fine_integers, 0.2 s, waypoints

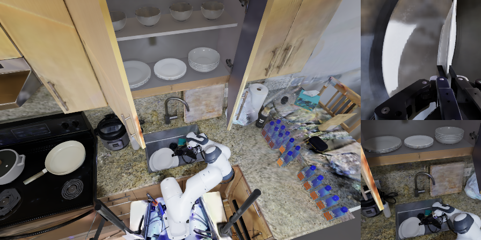R 487 -48 94, -7 81 -59, -6 58 81, 6. Camera -342 21 1596, 63 -10 -77, -16 -99 0
48656,-4833,9436,1316,-27621,-14129,615

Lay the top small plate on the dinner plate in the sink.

48437,-4489,8340,1274,-27615,-14087,43
